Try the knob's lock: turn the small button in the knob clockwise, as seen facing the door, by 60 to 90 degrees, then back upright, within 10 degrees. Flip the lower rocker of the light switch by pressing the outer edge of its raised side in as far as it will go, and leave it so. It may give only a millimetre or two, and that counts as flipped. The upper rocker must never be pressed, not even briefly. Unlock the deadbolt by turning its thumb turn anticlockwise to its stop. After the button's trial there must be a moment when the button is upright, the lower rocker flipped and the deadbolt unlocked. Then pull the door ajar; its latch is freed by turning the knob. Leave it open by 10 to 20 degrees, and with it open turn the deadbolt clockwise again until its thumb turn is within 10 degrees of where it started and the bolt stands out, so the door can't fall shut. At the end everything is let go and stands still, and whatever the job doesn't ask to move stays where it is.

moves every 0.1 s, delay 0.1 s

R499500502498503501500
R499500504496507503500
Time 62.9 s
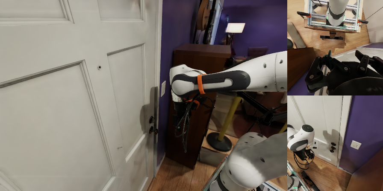C531 R550635375513595472427490432087e615543304

R497500509492513506500
R495500514489519508500
R492499519487522510500
R491499522486524510500
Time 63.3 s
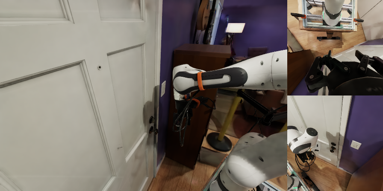C531 R551636377505593465421482441087e614542306

R489499524485524510500
R489499526485524509500
R489499527485524509500
R489499529485524509500
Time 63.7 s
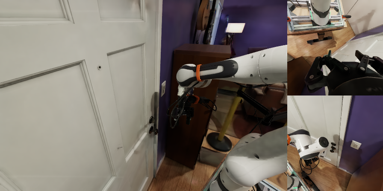C531 R549636383486587453413467464087e610540313

R490498530485524509500
R491497531485524509500
R491497533484524509500
R492496534484523509500
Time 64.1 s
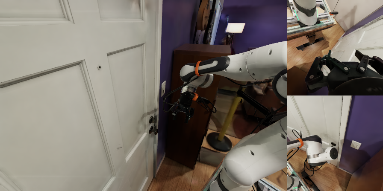C531 R548637391466578448412455490087e607539321

R493496535484523509500
R493496536484523509500
R494496537483523510500
R495495538483523510500
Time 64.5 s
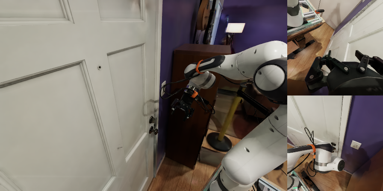C531 R546638400446567449417446516087e603539330

R496495540483522510500
R496496542484522510500
R496496543484522510500
R497496544484522510500
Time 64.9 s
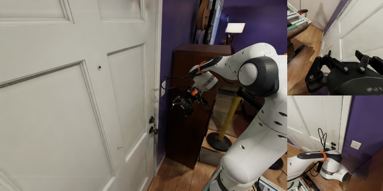C531 R546638411428553455430442542087e600540340

R498496544483522510460
R499495545483522510460
R500495546483522510460
R501495546484522510460
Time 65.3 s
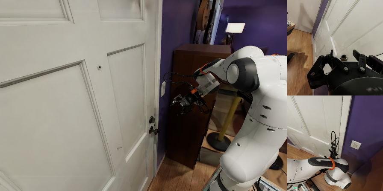C531 R545638423415540466448443564070e597542349

R502495546484522511460
R503495546484522511460
R503495546484522511460
R504495545484521511463
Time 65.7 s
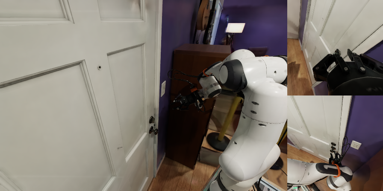C531 R546638436405527483471449581032e596545356

R504494545484521511473
R505494545484521512482
R506494544485522512492
R507495543485522512500
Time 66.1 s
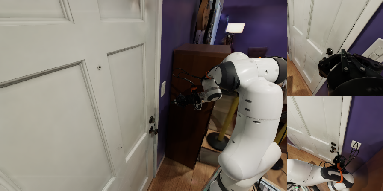C531 R547638449401516502495460591000e595548361

R507496542484522511500
R507498541484523511500
R506498539484523510500
R505498534485522510500
